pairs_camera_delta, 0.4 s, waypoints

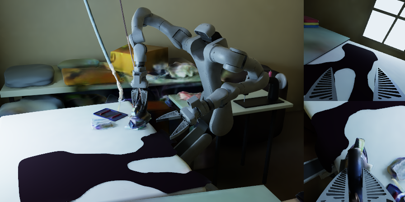R -75 34 1863, -3 98 18, -99 -5 14, 40. L 62 133 1521, -86 45 -22, -47 -57 67, 119. Base. Camera 820, 0 -94 -34

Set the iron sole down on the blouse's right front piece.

R: position x=+48 y=+44 z=-105 rotation rx=-0.1 ry=-9.0 rz=-3.5 grip=-40 | L: position x=+0 y=+0 z=+0 rotation rx=+0.0 ry=+0.0 rz=+0.1 | base forward=+0 left=+0 turn_left=+0.0
